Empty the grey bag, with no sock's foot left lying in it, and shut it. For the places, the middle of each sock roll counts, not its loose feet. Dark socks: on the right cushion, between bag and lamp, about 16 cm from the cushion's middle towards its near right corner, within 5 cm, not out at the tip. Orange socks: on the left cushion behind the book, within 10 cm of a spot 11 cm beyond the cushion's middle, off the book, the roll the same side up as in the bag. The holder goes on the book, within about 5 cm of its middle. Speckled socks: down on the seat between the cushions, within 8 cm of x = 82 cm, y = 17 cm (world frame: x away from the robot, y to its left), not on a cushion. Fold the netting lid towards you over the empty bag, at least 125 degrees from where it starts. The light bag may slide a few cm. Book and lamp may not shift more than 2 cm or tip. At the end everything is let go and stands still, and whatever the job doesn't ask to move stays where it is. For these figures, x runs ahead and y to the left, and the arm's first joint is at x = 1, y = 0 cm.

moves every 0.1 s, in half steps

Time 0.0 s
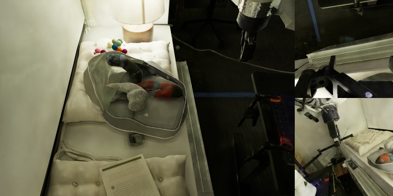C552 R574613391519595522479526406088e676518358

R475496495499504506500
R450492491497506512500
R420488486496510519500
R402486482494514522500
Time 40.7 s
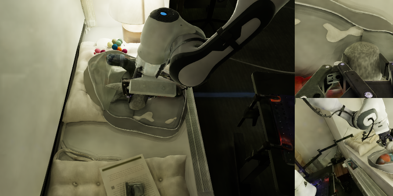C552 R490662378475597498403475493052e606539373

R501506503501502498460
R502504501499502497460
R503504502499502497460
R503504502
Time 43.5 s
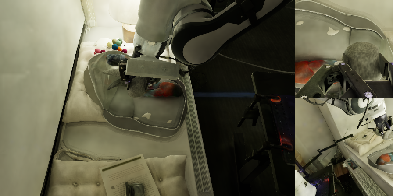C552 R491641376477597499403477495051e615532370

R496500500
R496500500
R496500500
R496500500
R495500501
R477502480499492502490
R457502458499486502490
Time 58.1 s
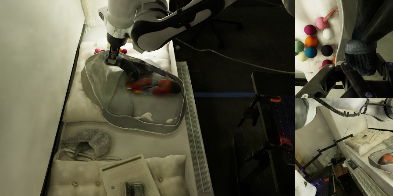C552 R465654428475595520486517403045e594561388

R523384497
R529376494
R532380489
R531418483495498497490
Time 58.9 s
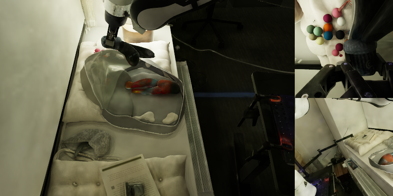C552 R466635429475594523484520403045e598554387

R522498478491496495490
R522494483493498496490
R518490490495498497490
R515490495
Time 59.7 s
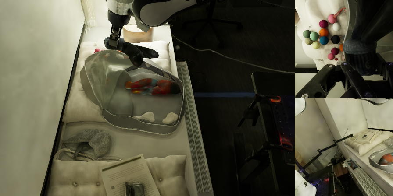C552 R469634427477595519486516402045e600551387

R495504501
R495502501
R494500503
R494500503
R494500503
R494500503
R494500503
R514506515504496498490
R534510529507490492490
R559516546512484488490
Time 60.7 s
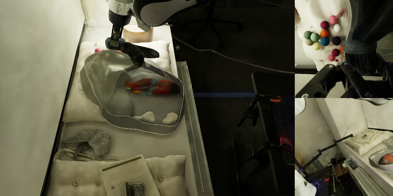C552 R471635428478596519488517402044e600551387

R579518556514480485490
R583514556515478486490
R589512555517476487490
R590514553518476485490
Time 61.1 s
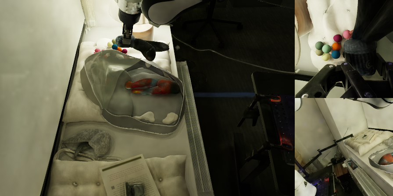C552 R480639437483596522499522402044e603548390

R589514550518476485490
R583528549517478487490
R574542551515480490490
R564548545512484491490
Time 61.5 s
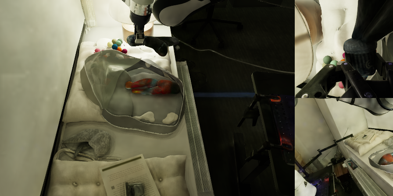C552 R491644445488596526510528404044e607545391

R547562542510488494490
R532570537508492498490
R518572532506494501490
R508574526503496502490
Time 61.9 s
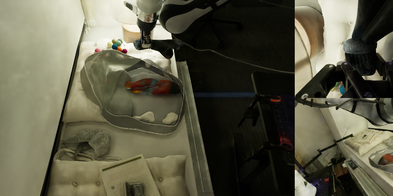C552 R496653450489595528513529405044e607546393

R504568521503496502490
R499558518503496502490
R496544514505496503490
R496534511505496503490
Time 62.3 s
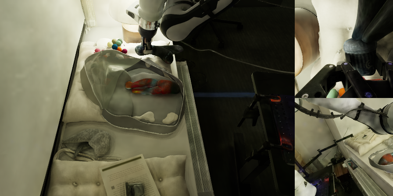C552 R497662451489596527514528405044e605550395

R494528510505498503490
R495524509
R495524509
R495524509
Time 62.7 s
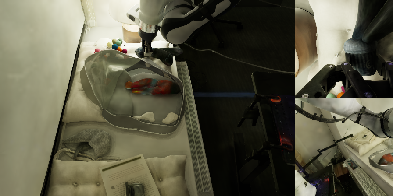C552 R497665452489596527514528405044e604551396

R495524509
R493522508
R493518508
R494516506
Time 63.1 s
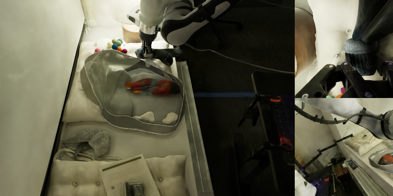C552 R497666452488596527515529405044e603552396

R494516506506500501522
R494516506506500501522
R494516506506500501522
R494514506503500502515
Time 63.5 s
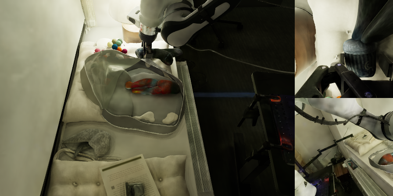C552 R497667452489595528515529406063e603552396

R492508505503502502505
R494502503
R495498501
R495496501
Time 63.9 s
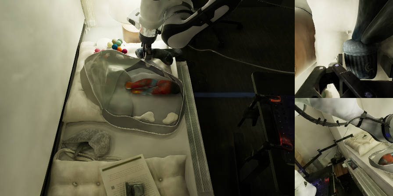C552 R497668452488595529514531406066e603553396

R497496501
hold
hold
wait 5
R505474491500500500507
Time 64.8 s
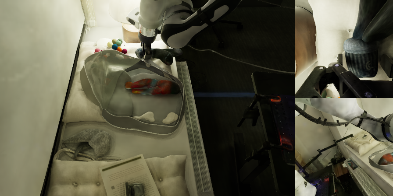C552 R496668453488595529514531406066e603552396

R508448482500500500507
R519412456499502502505
R532384430498504503500
R555378398497508505500
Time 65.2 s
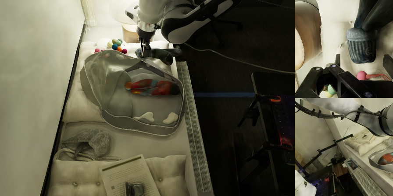C552 R494658450484594531513533406073e605548393

R560408410497508501500
R574420398495508501500
R579446398495510501500
R582460393494510503500
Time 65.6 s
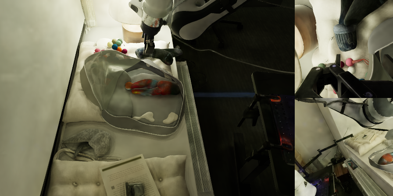C552 R498647438483594531508532406072e612538386

R581468390495510504500
R567478414496506502500
R565486418497504505500
R563492417499504506500
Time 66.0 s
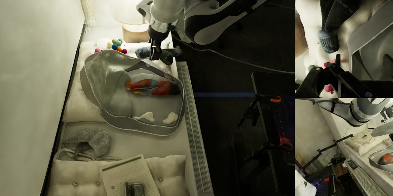C552 R504644426482594530504531405072e619531381

R567498407499506506500
R559496423500504504500
R561494420499504506500
R562494418500506507500
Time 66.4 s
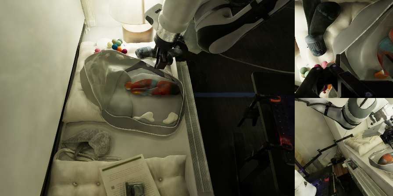C552 R509645415481593530500531405072e623528376

R567496410499506509500
R560496426499504506500
R561494424499504506500
R559494428500504504500
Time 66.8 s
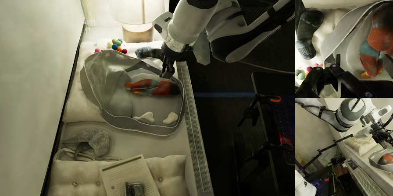C552 R514646404479593530496530405072e627525373

R559496428501504505500
R555496430501504505500
R548494447
R544494456
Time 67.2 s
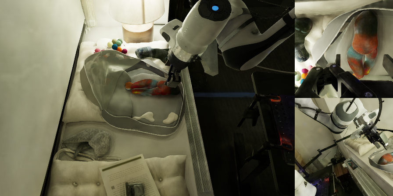C552 R518646396478592531493530405072e631523370

R539494465500502504500
R537496468
R536496470
R536496470
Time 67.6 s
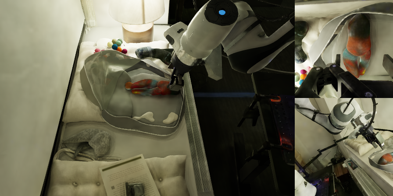C552 R520646392477592531492530405072e632522369

R533496471
R533496471499500502500
R532496473
R530496481
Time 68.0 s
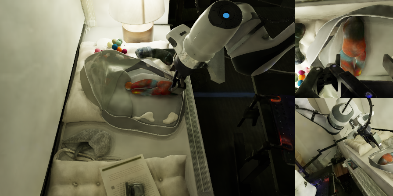C552 R521646389477592531491529405072e633522368

R527496486
R525496489
R524496491
R524496491
R524496491
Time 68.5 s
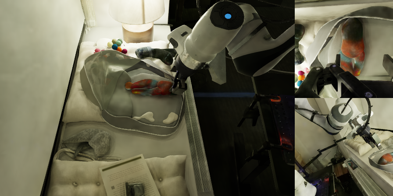C552 R522646389476592531491529405072e634521368

R521494492
R516494496
R510496499
R503498502
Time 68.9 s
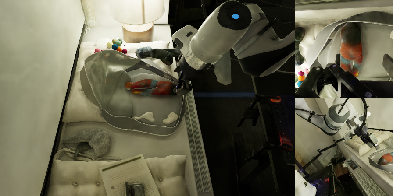C552 R525645387476592531491530405072e637521367

hold
R496502502
R496504502
R495504501
R495504501
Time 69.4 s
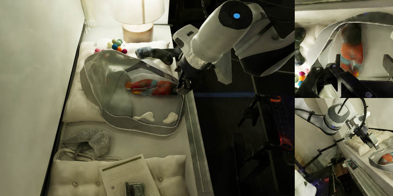C552 R525645388476592531491530405072e637520367

R496504500
R496504500
R496504500
R496504500
R486522512
R476540525500496500500
R466560538
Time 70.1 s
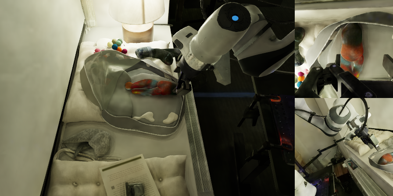C552 R524648389475592531492530405072e635521368

R459572546500496500500
R460570541
R462564533
R466556526
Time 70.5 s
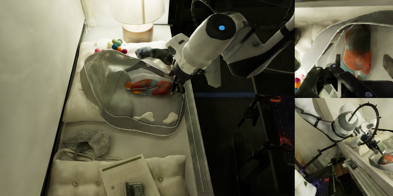C552 R521658394475592530494529405072e626525372

R468548523
R471546522
R472546520
R476532516
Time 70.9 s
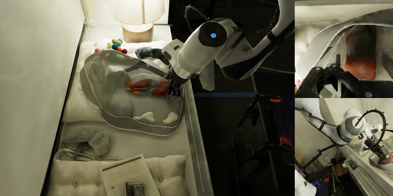C552 R519665397475592530494529404072e620529375

R481518512
R484506507502500501460
R485496505503500502460
R488494505503500502460
